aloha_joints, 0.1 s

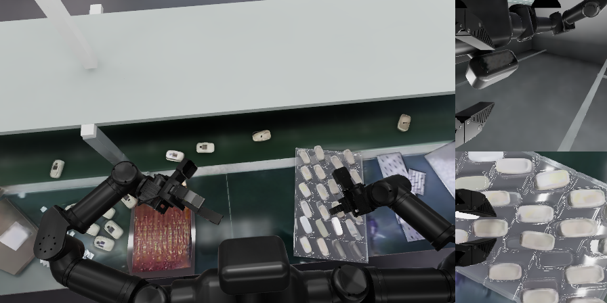R joints 106 -83 -89 -123 -117 65 -32, 246 -411 31, 0 -1 -100, 27 -96 1, 41. L joints 96 112 93 -115 169 75 -35, 198 71 504, -50 -71 50, 30 39 87, 95. Camera 77 42 1265, 35 -2 -94, -9 -100 -1
[1.680, 1.963, 1.630, -2.015, 2.958, 1.310, -0.603, 0.88, 1.849, -1.454, -1.552, -2.145, -2.036, 1.132, -0.564, 0.38]

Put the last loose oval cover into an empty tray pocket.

[1.680, 1.963, 1.630, -2.015, 2.958, 1.310, -0.603, 0.88, 1.845, -1.453, -1.561, -2.144, -2.055, 1.148, -0.577, 0.39]
